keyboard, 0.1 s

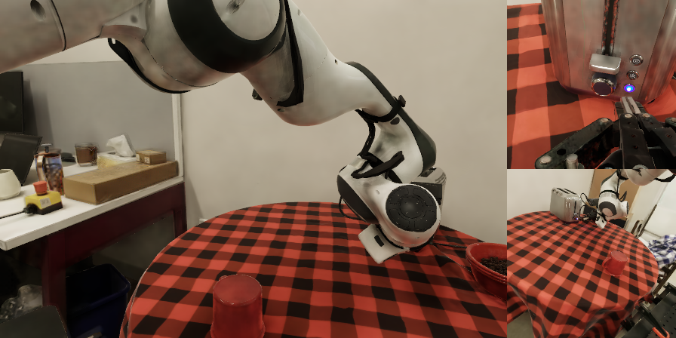R 367 336 660, 40 52 76, 89 0 -46, 0. Camera 384, 0 24 97, 100 -1 0

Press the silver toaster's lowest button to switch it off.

-
